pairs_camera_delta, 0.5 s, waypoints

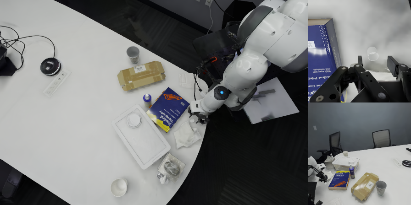R 250 103 1058, -14 42 90, 73 65 -19, 50. Camera 1096, 0 -28 -96

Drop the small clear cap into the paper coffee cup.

position x=-3 y=+14 z=+32
